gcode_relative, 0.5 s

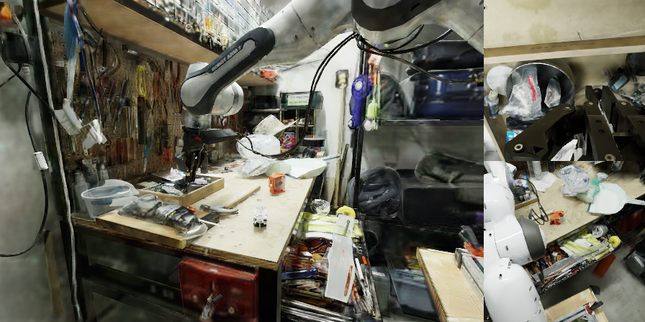R 791 -82 69, 21 -3 -98, 5 100 -2, 13. Camera 297 484 252, 47 -87 -17, -88 -47 -1

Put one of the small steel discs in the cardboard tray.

G91 G1 X-0.5 Y0.3 Z-21.6 A-0.1 B0.1 C-0.1 S0.0
